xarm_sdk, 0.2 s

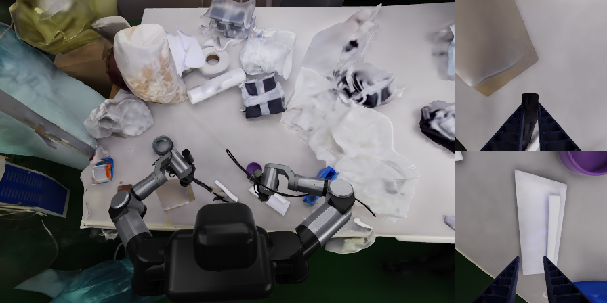R 251 -251 100, -6 -6 -100, 76 -65 0, 33. L 366 159 83, 0 -1 -100, 94 -34 0, 19. Camera 78 -37 1256, 35 -1 -94, -6 -100 -1
right.set_servo_cartesian([250.7, -250.5, 100.0, -179.8, 4.9, 49.6])
right.set_gripper_position(275)
left.set_servo_cartesian([365.5, 158.7, 83.2, -180.0, 0.5, 70.0])
left.set_gripper_position(156)

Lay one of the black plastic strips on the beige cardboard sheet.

right.set_servo_cartesian([253.4, -217.6, 95.0, -179.9, 4.4, 49.5])
right.set_gripper_position(283)
left.set_servo_cartesian([360.4, 192.7, 81.0, -179.9, 0.5, 69.1])
left.set_gripper_position(0)
